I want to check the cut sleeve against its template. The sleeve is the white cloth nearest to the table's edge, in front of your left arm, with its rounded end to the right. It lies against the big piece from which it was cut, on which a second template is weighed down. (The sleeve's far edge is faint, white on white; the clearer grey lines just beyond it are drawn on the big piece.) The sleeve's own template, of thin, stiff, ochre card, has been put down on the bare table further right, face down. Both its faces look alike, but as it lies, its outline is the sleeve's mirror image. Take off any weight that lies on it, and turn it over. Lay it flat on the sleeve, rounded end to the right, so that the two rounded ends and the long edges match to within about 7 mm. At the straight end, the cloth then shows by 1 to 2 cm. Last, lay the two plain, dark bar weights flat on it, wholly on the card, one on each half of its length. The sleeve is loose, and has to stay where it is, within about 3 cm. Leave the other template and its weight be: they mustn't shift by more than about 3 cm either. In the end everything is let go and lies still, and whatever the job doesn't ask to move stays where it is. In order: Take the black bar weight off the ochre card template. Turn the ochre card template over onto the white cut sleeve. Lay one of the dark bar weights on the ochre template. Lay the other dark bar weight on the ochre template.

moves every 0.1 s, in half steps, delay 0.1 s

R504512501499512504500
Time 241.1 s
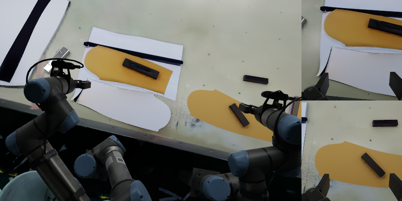C574 R611715303509587548598500482088 L417716334507588546599499487088

R511524504499524506500
R524550509498550512500
R530568514496566517500
R535584517495582523495
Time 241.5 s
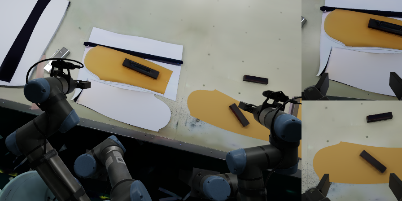C574 R614720304514589544593505462088 L417716334507588546599499487088

R537588517495584523495
R539590516495588523493
R541590516495588523500
R539590516496590525495
